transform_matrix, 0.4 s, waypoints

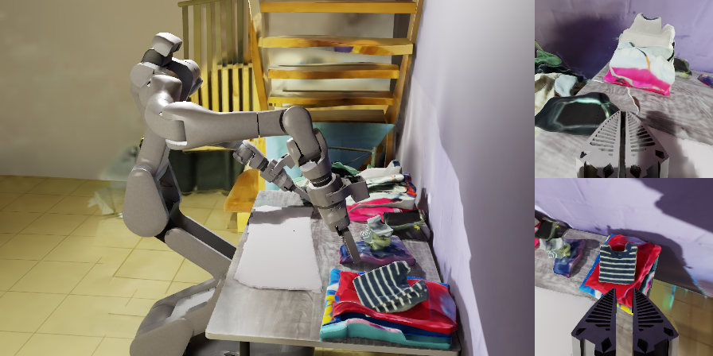R 443 -433 208, 36 19 -91, 31 -95 -8, 36. L 302 365 30, 78 13 -62, 24 -97 10, 8. Base. Camera 378 -1748 892, -11 93 -34, 99 12 0
right matrix: 0.881 0.308 0.358 0.443 0.252 -0.948 0.195 -0.433 0.400 -0.081 -0.913 0.208; gripper: 0.036
left matrix: 0.583 0.240 0.776 0.302 0.226 -0.966 0.129 0.365 0.780 0.100 -0.617 0.030; gripper: 0.008
base: 0.000 0.000 0.000

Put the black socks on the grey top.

right matrix: 0.878 0.309 0.365 0.443 0.252 -0.948 0.195 -0.433 0.406 -0.079 -0.910 0.209; gripper: 0.038
left matrix: 0.590 0.239 0.772 0.300 0.233 -0.965 0.120 0.385 0.773 0.109 -0.625 0.080; gripper: 0.000
base: 0.000 -0.001 -0.001
